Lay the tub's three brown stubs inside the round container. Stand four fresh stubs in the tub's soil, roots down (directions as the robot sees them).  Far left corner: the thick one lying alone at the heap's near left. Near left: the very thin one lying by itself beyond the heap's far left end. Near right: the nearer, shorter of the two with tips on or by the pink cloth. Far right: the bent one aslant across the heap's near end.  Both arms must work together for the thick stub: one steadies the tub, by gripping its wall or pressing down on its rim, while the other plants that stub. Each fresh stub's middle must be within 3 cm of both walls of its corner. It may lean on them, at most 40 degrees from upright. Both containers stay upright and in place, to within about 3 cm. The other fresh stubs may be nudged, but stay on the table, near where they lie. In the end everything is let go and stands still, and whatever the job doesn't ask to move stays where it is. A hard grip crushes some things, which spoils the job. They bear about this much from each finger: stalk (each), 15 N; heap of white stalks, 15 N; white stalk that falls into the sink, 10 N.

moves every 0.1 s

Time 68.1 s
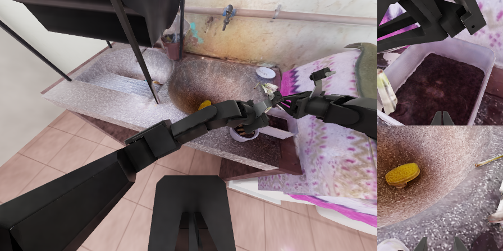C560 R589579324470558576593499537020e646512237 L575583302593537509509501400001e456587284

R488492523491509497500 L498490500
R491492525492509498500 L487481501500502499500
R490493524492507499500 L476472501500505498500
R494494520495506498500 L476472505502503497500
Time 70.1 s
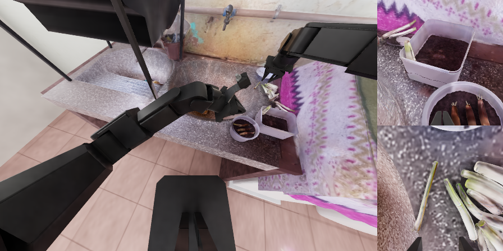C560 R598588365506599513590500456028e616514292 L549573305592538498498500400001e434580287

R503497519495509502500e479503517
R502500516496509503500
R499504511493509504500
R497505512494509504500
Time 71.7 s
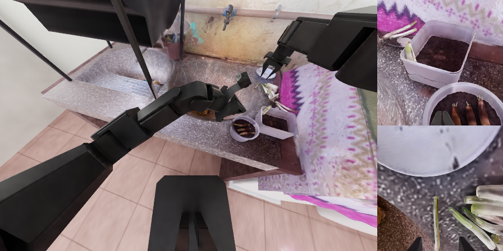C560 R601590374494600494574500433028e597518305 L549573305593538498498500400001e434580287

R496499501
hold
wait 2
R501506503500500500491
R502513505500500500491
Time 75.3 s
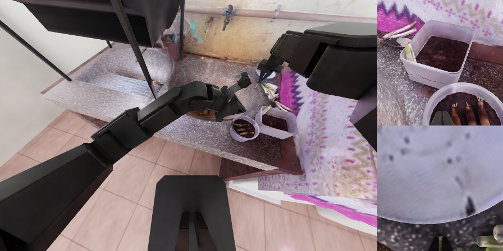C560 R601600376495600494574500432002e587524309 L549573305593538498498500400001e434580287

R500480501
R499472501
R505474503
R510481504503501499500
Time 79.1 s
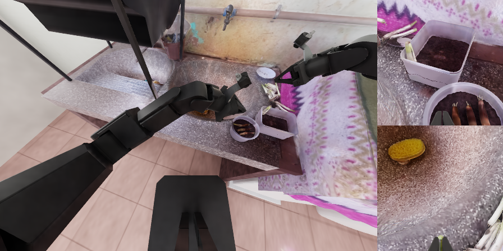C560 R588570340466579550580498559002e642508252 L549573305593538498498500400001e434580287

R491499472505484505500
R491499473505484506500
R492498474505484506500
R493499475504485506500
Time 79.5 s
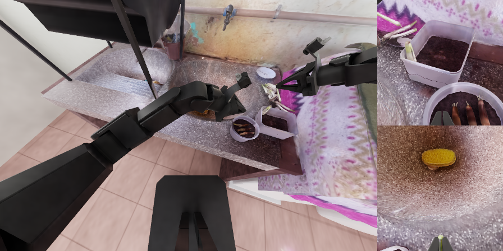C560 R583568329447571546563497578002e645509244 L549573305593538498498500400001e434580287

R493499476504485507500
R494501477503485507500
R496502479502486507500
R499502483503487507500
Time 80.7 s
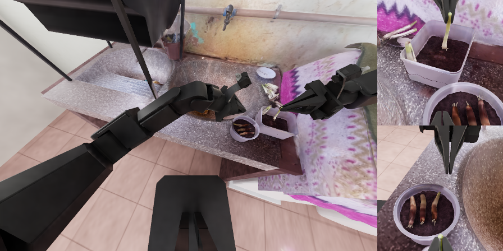C560 R574567302409541496494497600002e645514246 L549573305593538498498500400001e434580287

R493507496499487509500
R494506500498492506500
R495506501498495503500
R496507502498496502500
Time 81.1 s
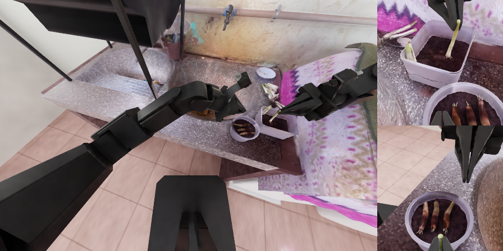C560 R573569300408535484481497598002e643517251 L549573305593538498498500400001e434580287

R495509500498495503500
R495509500498496503500
R495509500498496503500
R496508500499496502500
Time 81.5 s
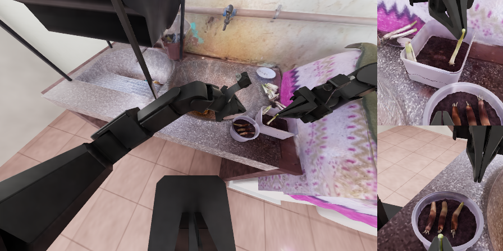C560 R572571299408531477475497597002e643519254 L549573305593538498498500400001e434580287

R495505502498498502500
R497504503
R498504503
R498504504e498499506
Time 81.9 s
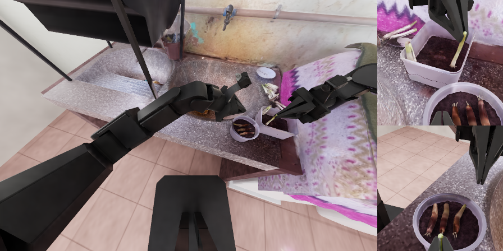C560 R571572298408530475473497596002e642519255 L549573305593538498498500400001e434580287

R498503504e498498506
R498502504
R498499504
R499499503
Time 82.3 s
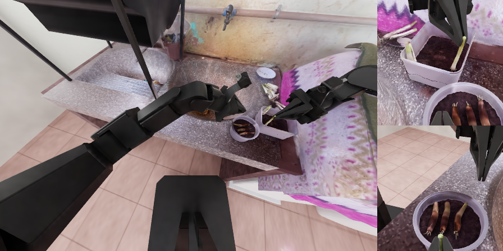C560 R571573298408530475473499596002e642519256 L549573305593538498498500400001e434580287

hold
hold
hold
hold
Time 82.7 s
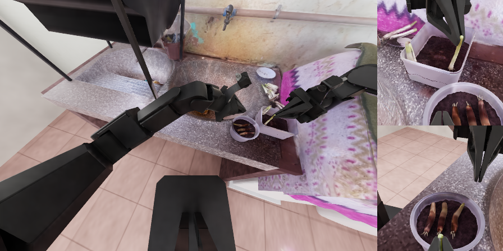C560 R571572299408530475474498596002e642519256 L549573305593538498498500400001e434580287

hold
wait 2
R500505500499499502500
R500509501498498504500
R500511500498498502500
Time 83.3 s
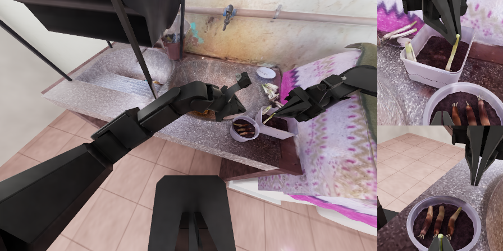C560 R571572300407526474472497596002e641520258 L549573305593538498498500400001e434580287

R501513497
R502513497
R501511497
R501511496
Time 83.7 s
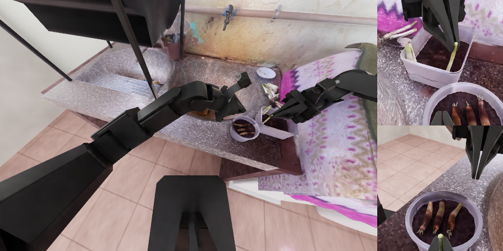C560 R571575301407525473472497596002e640521259 L549573305593538498498500400001e434580287

R502511497
R502514497
R502513497
R501510496
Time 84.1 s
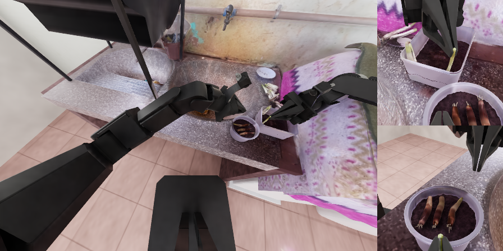C560 R571577301407525473472497596002e640522260 L549573305593538498498500400001e434580287

R501507496
R501505496
R501505496
R501505496
R501505496
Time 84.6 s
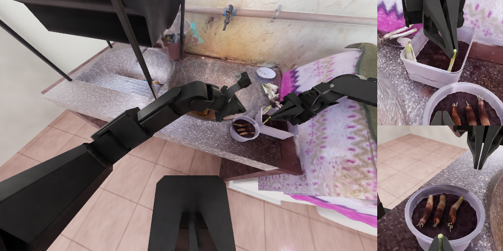C560 R571578300407525473472498596002e640522260 L549573305593538498498500400001e434580287

R501504497
R501502499
hold
hold
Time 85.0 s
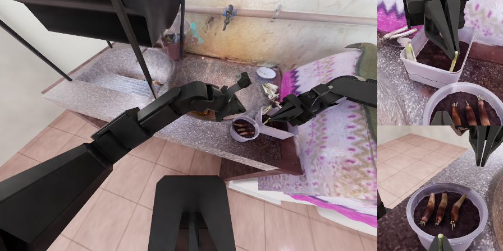C560 R571579300407525473471498596002e640522260 L549573305593538498498500400001e434580287

R500501500500500500518
R500500500500500500518
R500500500500500500511
hold
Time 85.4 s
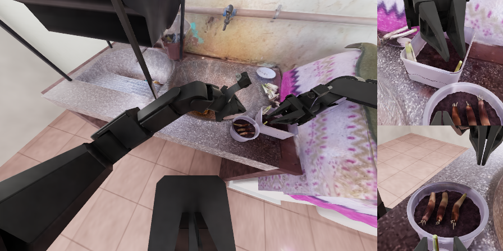C560 R571579300407526473471498596019e640522260 L549573305593538498498500400001e434580287

hold
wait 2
R507496502
R513492504
R517471509499503498500
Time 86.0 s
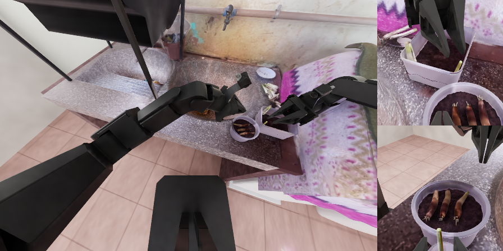C560 R574578300408525471470502595020e640522259 L549573305593538498498500400001e434580287

R520452513500504496500
R520455517502509492500
R519472516500514488500
R519485512497514486500
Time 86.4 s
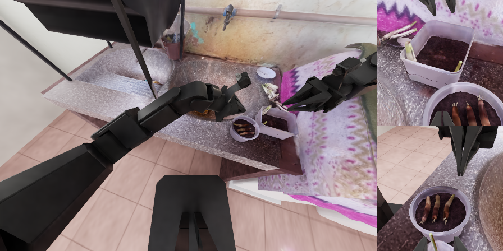C560 R578565305409537480482508598020e642514256 L549573305593538498498500400001e434580287

R520488513497514485500e501469490
R522492512497514485500
R521493510496514485500
R521498509495514485500
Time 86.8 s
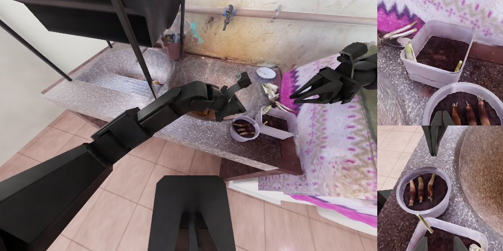C560 R584563310417555494503517599020e641503254 L549573305593538498498500400001e434580287

R519498509496514486500
R518499509496513486500
R515499506495512487500e504496487
R511500506495511488495e505502487
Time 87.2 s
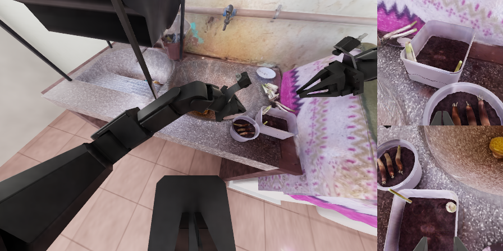C560 R593564316432573505528520594019e641498252 L549573305593538498498500400001e434580287

R508501505496511490495
R508504504495511489500
R508502504496510488500
R506502506496510488500e504506492
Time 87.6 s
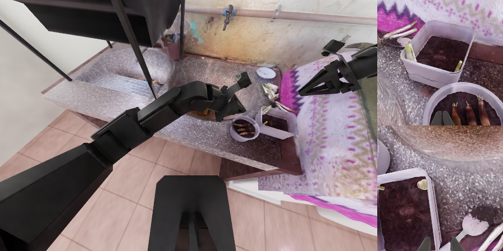C560 R600567320451587510550518585015e641497250 L549573305593538498498500400001e434580287

R505504505496510488500e504510495
R502507504496510491500
R506510502495510489500
R505511504495510488500
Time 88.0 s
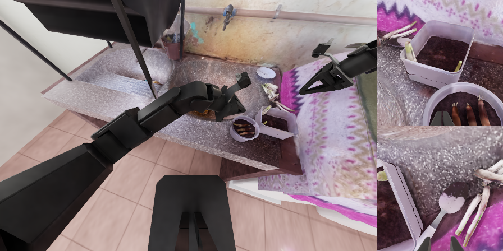C560 R606571325470595512569513571015e641499250 L549573305593538498498500400001e434580287

R502512504495509487500e499508509
R498512505495508487500e499511511
R496515504495509489500
R497514504495508488500
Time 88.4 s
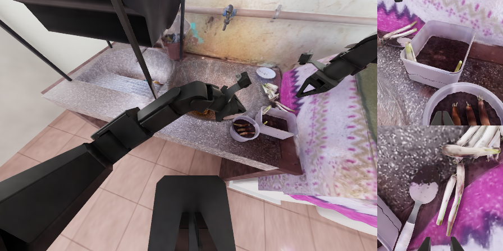C560 R610577328492599508583502556015e640501256 L549573305593538498498500400001e434580287

R497515504495508487500
R498520500493509487500e492509522
R497521498493508488500e492512522
R492513499497504495500
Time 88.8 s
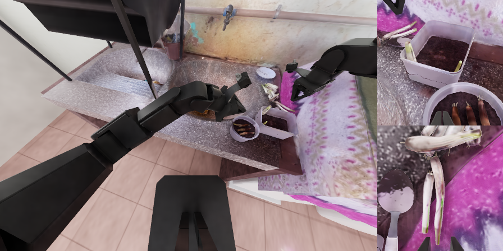C560 R613585329512599499590489542015e637504264 L549573305593538498498500400001e434580287

R491507501498500497500
R495509500498501497500
R496510500498501497500
R497511497498502497500
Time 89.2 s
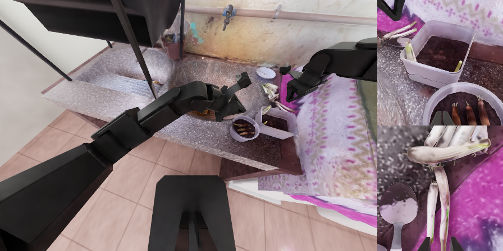C560 R611587330516599498591486540015e635504268 L549573305593538498498500400001e434580287

R499509498499502497500
R498508499498501498500
R498508499498501498500
R499508500499502497500e498507505
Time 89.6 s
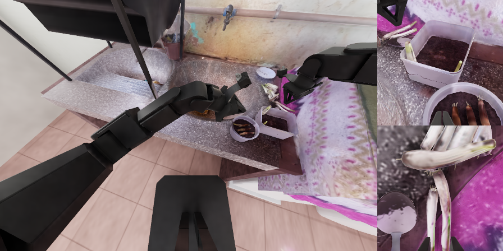C560 R612591330520598496591483538015e633505270 L549573305593538498498500400001e434580287

R500506499e500507503
R497503500
R498497502
R498496503
R498497502
R498497502
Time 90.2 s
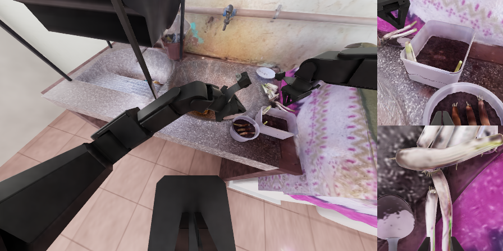C560 R612592329521598494591482537015e633507271 L549573305593538498498500400001e434580287

R499497502
R499498501
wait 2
R500502498500501500500
R500504496
R499505494499502500500
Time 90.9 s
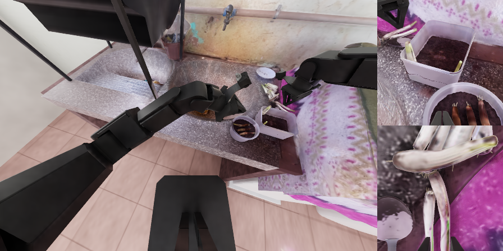C560 R612592330522597495592481535015e633507271 L549573305593538498498500400001e434580287

R499507492
R499510490499502501500
R498510488
R497507489
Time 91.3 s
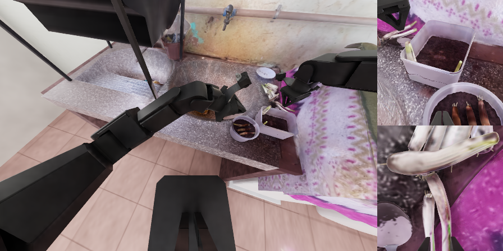C560 R612594329522597495593481532015e633508271 L549573305593538498498500400001e434580287

R498505491
R499504492
R500504492
R500504492
R499504492
R500503493
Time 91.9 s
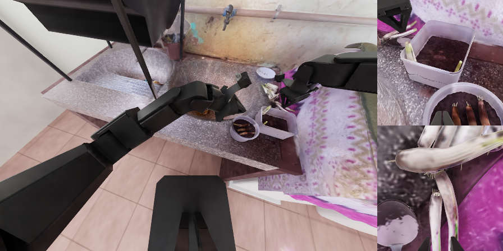C560 R611595328521598495592482533015e634508271 L549573305593538498498500400001e434580287

R501502495
R502500498
hold
R500503499
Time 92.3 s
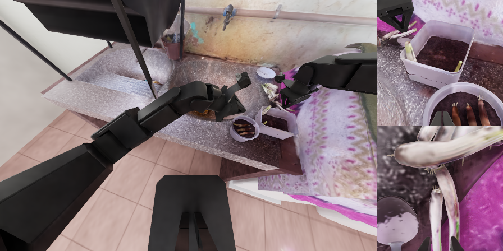C560 R612595327521598495593482533015e634508270 L549573305593538498498500400001e434580287

R500506499
R500508499
R500506500
R501506501
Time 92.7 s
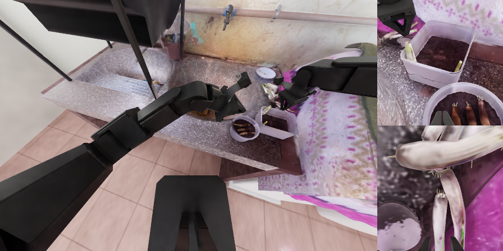C560 R611597327520598495593483533015e634509270 L549573305593538498498500400001e434580287

R501507502
R501509502
R502507502
R500500500500500500500
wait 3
R500500502500500500493
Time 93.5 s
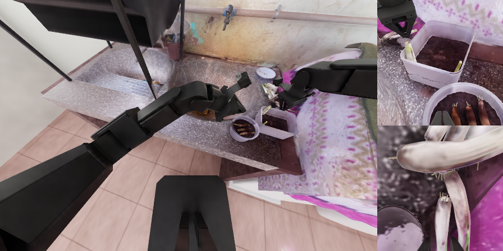C560 R611598326520598495593483533013e634510271 L549573305593538498498500400001e434580287

R500500502500500500493
hold
L500500500500500500504
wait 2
R501495500 L500499500500500500504
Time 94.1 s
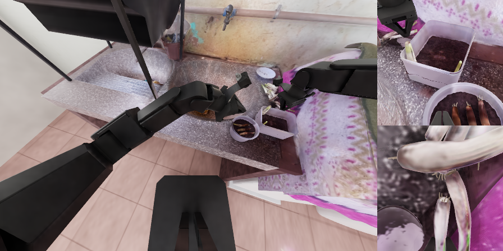C560 R611599326520598494593483533007e634510270 L549573305593538498498500400001e434580287

R501490501 L500499500500501500504
R500480502 L500499500500501500504
R499472503
R499477504503500501500
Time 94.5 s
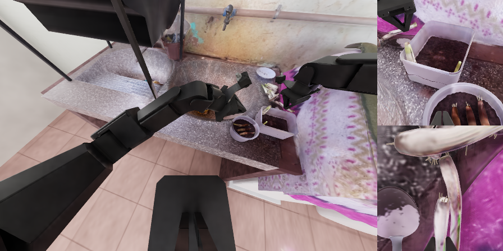C560 R612594326521598493593483533007e634508270 L549573305593538498498500400001e434580287

R498489502
R498495500 L500500500500500500504
R498495500 L500500500500500500504
R498495500 L500500500500500500504
R498495501
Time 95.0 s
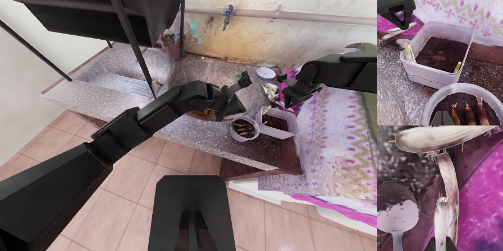C560 R612593326521598493593483533007e635507269 L549572305593538498498500400001e434580287

R498495501 L500500500500500500504
R499495502 L500500500500500500505
R500497501 L500501500500500500504
hold
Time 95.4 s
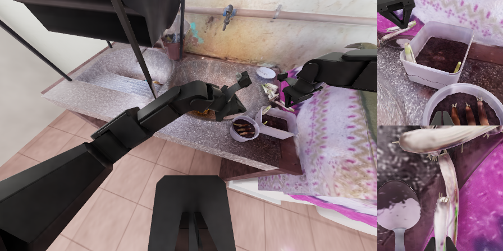C560 R611592326520598494593483533007e635507269 L549572305593538498498500400001e434580287

hold
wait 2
R493495513
R486492526500502500500
R482490539
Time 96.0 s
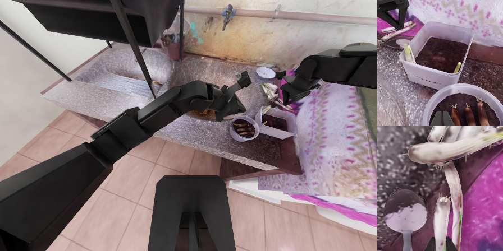C560 R608591330519598493593485532007e633507272 L549572305593538498498500400001e434580287

R488492531
R491498529501506498500
R490503532500510498500
R484505539500509498500
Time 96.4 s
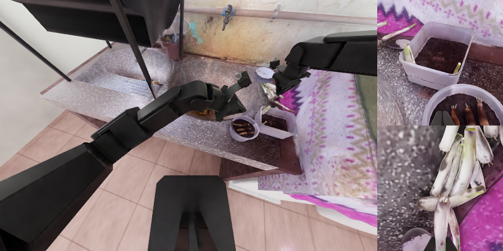C560 R603588342519598493596483524007e626506281 L549572305593538498498500400001e434580287

R486507526499506499500
R494514518499507498500
R496518515499508499500e479505521
R494520515498507499500e477506522 L500499500500500500504
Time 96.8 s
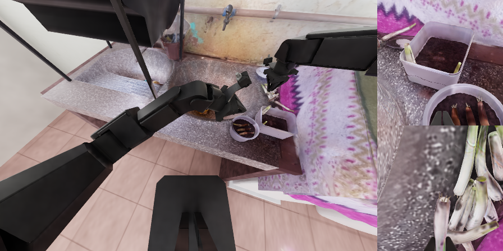C560 R599591349517598491598485515007e618508289 L549572305593538498498500400001e434580287

R496515513498505496500
R498512512499505498500
R499511506499503499500
R499512504
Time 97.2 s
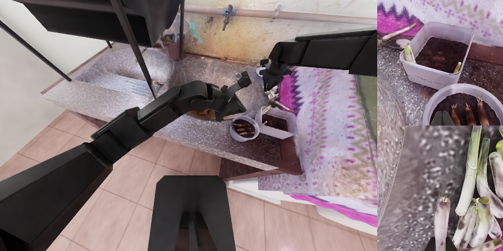C560 R598593353518598490598483511007e614509293 L549572305593538498498500400001e434580287

R498512503499502499500
R497514503499503499500
R496515502
R497514502499502500500
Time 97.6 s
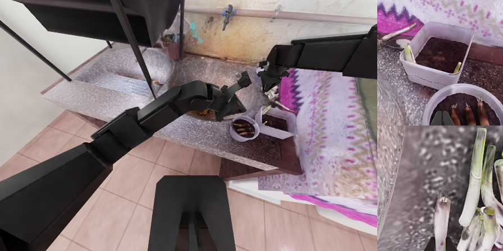C560 R598596353518598489598483508007e613511294 L549572305593538498498500400001e434580287

R498511502
R498508502
R498506502
R497506501
R497506501
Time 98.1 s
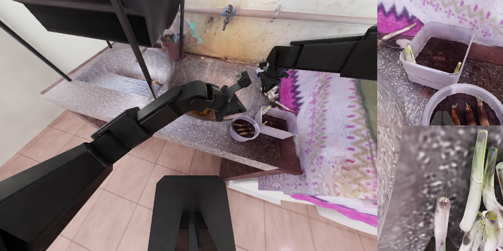C560 R598597353518598489598483507007e613512295 L549572305593538498498500400001e434580287

R497506501
R498505501
R500503501
hold
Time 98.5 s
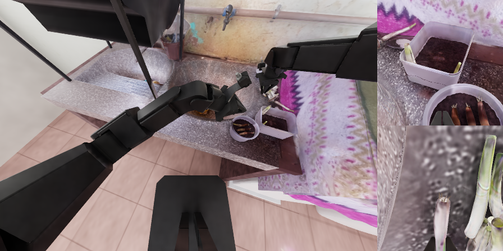C560 R598598354518598489598482507007e612513295 L549572305593538498498500400001e434580287

hold
L500500500500500500504
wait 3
R500500499500500500506 L500500500500500500504
R500500499500500500506
R500500499500500500505
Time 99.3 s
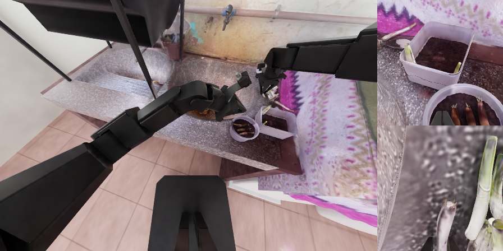C560 R598599354518598489598482507012e612513296 L549572305593538498498500400001e434580287

L500500500500500500504
hold
hold
R504488497500505501500
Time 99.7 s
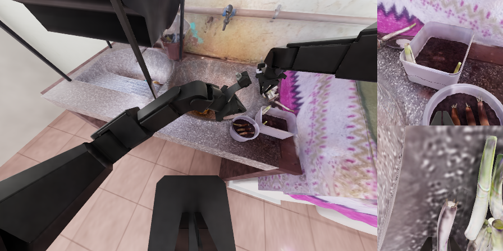C560 R598599353518598488598482505012e612512295 L549572305593538498498500400001e434580287

R509478496500511502500 L500499500500500500504
R512476496502514504500
R517476497504517504500 L500500500500500500504
R519481494503517504507
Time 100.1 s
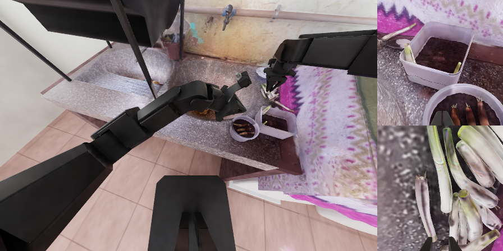C560 R602593351511598486598487484014e615510292 L549572305593538498498500400001e434580287

R517485493503516504507
R516485494504515504500e512488487
R514486495504514504500e510487488
R514488497502509500500
